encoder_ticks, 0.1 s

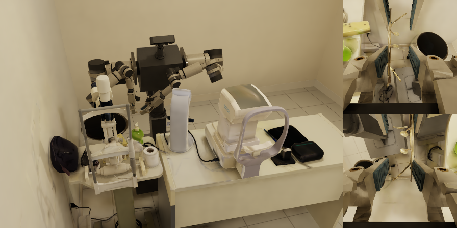R joints -154 -87 30 111 114 -109 -143, 198 -220 150, -19 6 -98, 96 -20 -19, 35. L joints -50 115 18 -75 -151 29 23, 209 -161 140, -23 -68 -70, -97 15 18, 33. Camera 1888 -385 1265, -80 20 -56, 24 97 0
299,1062,2389,3305,3345,805,420,35,1479,3352,2249,1190,331,2383,2313,33

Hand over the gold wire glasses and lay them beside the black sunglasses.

299,1061,2389,3305,3345,805,418,0,1478,3352,2249,1188,330,2380,2313,72
